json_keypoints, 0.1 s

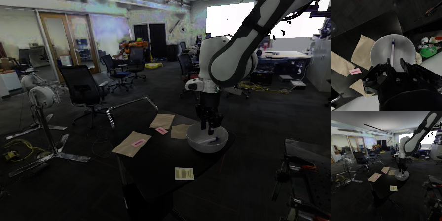R 500 -65 85, 0 0 -100, -81 59 0, 42. Camera 368 539 460, 42 -80 -43, -89 -44 -5
{"arm": {"points": [499.5, -65.8, 205.1, 524.9, -83.5, 85.2, 475.3, -47.0, 85.1]}}

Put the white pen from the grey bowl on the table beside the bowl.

{"arm": {"points": [502.2, -67.6, 176.8, 527.3, -86.0, 56.8, 477.1, -49.1, 56.8]}}
